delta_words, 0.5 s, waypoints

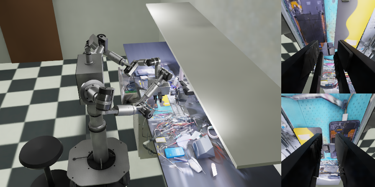R 133 1159 1602, -2 98 20, -99 0 -10, 26. L 128 1155 1635, 2 99 -14, 99 -1 10, 39. Camera 1218, 0 56 83, 100 0 0

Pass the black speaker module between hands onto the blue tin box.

R right 7 up 6 near 32 tipnear 1 ccw 5 tipright 1 close 7 L down 2 away 12 tipaway 0 close 1
